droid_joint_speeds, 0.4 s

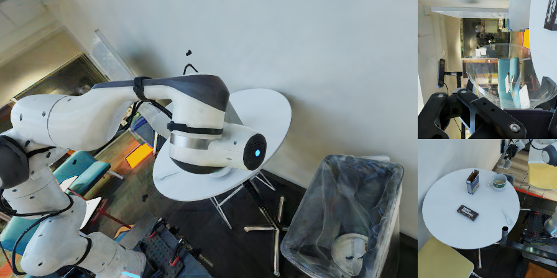R joints -33 27 -21 -97 67 53 133, 476 -196 247, 18 98 -5, -2 -4 -100, 82. Camera 243 -761 509, 38 78 -50, 60 -62 -50

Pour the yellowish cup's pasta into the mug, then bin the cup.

[0.21, 0.31, -0.24, 0.62, -0.74, 0.71, -0.44, 0.07]
